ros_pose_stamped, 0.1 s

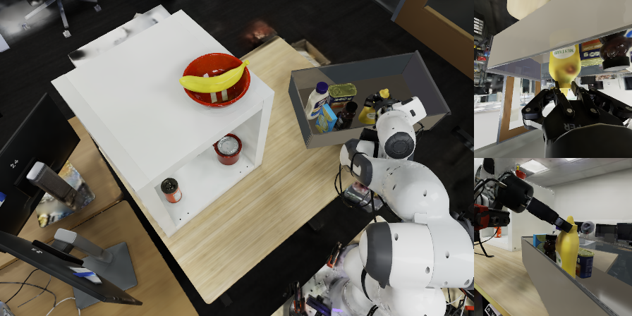R 397 -463 175, 48 -73 -50, 83 56 -1, 37. Camera 189 366 1078, 34 -30 -89, -64 -76 1
pose: {position: {x: 0.3971, y: -0.4629, z: 0.1755}, orientation: {x: 0.404, y: 0.764, z: -0.242, w: 0.440}}
gripper: {position: 0.0366}

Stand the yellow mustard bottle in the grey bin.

pose: {position: {x: 0.3982, y: -0.4663, z: 0.1597}, orientation: {x: 0.406, y: 0.765, z: -0.234, w: 0.441}}
gripper: {position: 0.0000}
